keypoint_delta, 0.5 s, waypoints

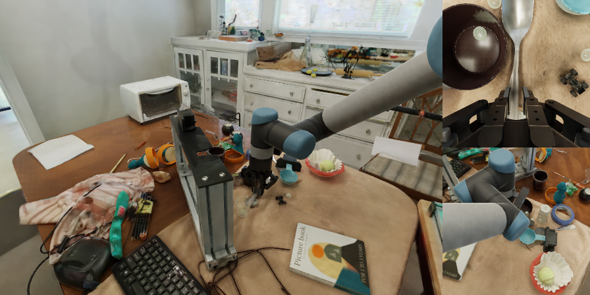R 124 551 619, 0 100 0, 85 0 -53, 15. Camera 579, -1 51 86, 100 2 0

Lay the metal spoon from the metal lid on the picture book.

R502431494513501492488501507
